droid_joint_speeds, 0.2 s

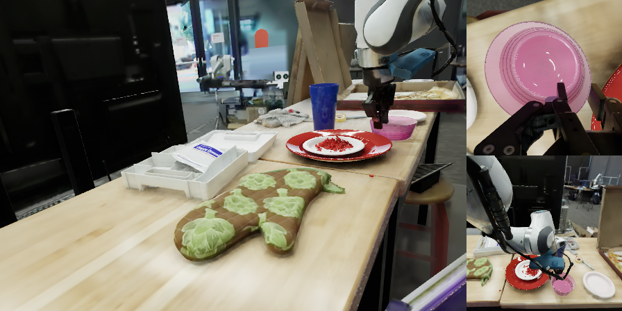R joints -9 -13 -10 -151 -25 143 -7, 406 -167 53, 2 -24 -97, -13 96 -24, 29. Camera -78 585 270, 82 -47 -32, -52 -85 -9

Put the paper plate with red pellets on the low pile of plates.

[0.10, -0.28, 0.34, -0.10, -0.08, -0.21, 0.28, 0.61]
